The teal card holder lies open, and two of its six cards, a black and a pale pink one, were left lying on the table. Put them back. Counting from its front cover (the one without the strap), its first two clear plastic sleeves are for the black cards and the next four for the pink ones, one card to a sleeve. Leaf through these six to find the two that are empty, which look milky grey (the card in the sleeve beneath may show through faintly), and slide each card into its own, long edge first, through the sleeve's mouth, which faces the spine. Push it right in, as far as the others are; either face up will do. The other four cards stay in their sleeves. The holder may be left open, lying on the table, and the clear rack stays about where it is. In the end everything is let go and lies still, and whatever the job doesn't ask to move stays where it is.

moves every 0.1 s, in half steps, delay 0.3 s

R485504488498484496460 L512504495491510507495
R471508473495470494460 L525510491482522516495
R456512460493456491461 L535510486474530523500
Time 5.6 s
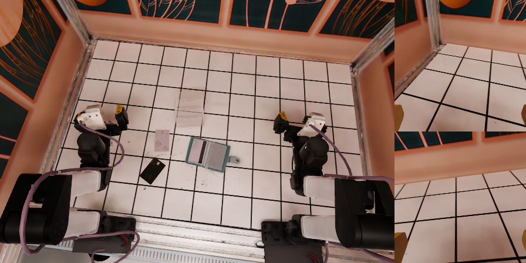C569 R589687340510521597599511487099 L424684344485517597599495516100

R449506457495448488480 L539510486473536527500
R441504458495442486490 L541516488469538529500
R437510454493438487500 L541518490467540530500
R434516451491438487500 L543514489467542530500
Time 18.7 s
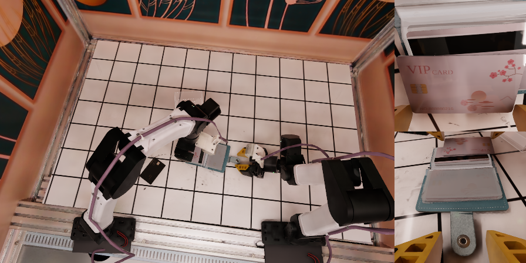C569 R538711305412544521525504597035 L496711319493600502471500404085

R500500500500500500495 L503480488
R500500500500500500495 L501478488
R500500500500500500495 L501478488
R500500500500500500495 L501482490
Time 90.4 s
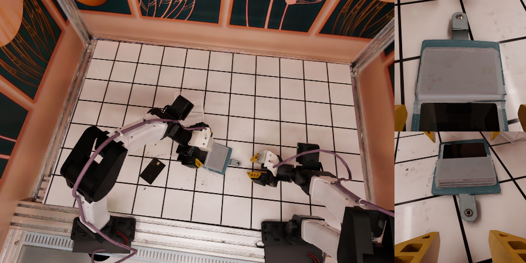C569 R547704298418551526532503595041 L508706311565573477469497405093

L426456482520514522500
L417464477521514526500
L427466476516512522500
L416472469517512526500
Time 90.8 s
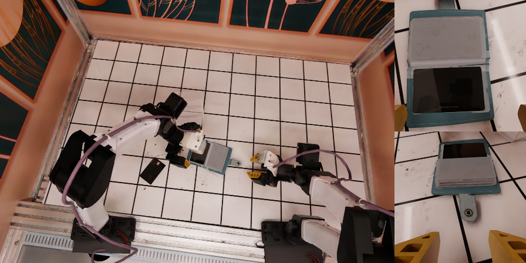C569 R547704298418551526532503595041 L500704310555581479465500406093

L408480466517512530500
L418482466513510525500
L414480469515512527500
L408480469517512530500
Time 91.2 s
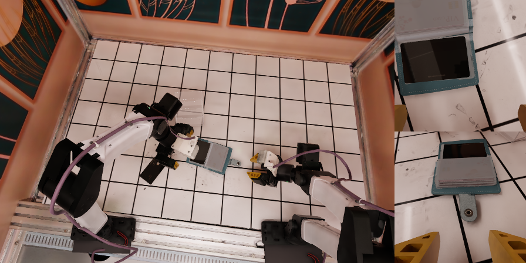C569 R547704298418551526532503595041 L490703309541590485459503409093

L420480468513510525500
L414480467515512529500
L412482469515512529500
L418484468513510527500
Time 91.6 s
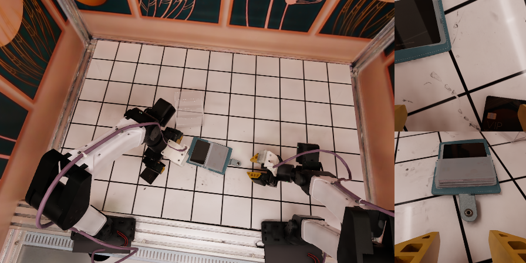C569 R547704298418551526532503595041 L479703305526596490453504412093

L425488472513508525500
L435492475510508521500
L441496474508508519500
L454492479507506513500
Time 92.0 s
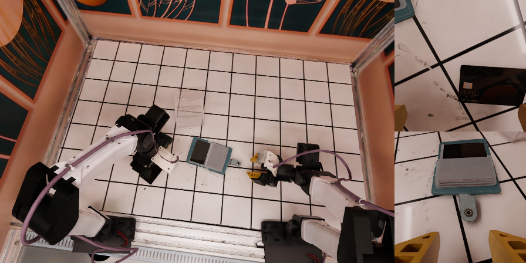C569 R547704298418551526532503595041 L468703303511599497448503415093

L466496483507504507500
L476498484
L485502488
L491502495506500495500
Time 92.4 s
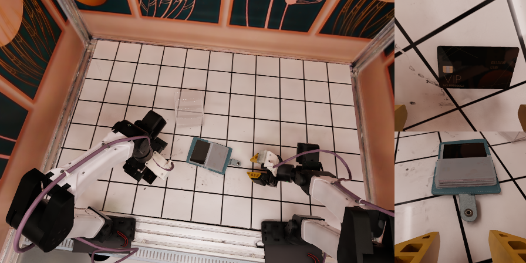C569 R547704298418551526532503595041 L461704301501600500445501417093

L496502500505500493500
L496502502507500493500
L496500502505500493500
L496496500505500493500
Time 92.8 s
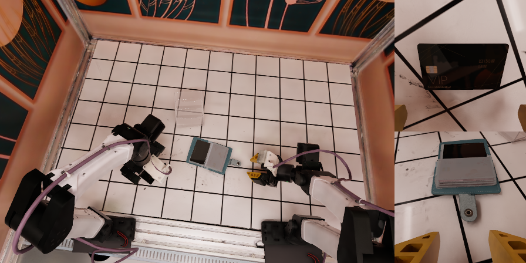C569 R547704298418551526532503595041 L459707299498600499444498417093

L498492500505500493500
L498492498504500496500
L498492498
L498492498
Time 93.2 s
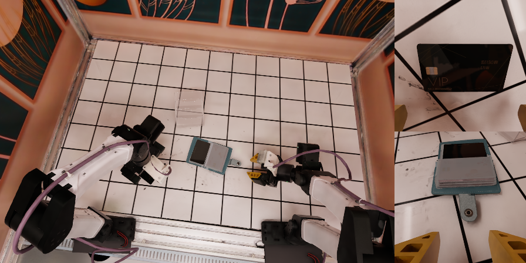C569 R547704298418551526532503595041 L459708299499600500444499417093

L498492498
L500492500
L502492500
L502496500
